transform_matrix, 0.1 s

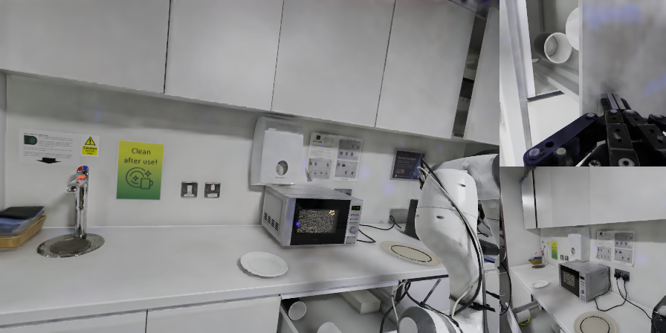R 260 369 -81, 82 -17 -55, -54 10 -84, 1. Camera -113 967 491, 86 -51 -10, -50 -86 11
matrix: -0.198 -0.536 0.821 0.260 -0.980 0.104 -0.168 0.369 0.005 -0.838 -0.546 -0.081; gripper: 0.001

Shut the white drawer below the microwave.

matrix: -0.197 -0.562 0.803 0.283 -0.980 0.112 -0.162 0.365 0.001 -0.819 -0.573 -0.084; gripper: 0.000
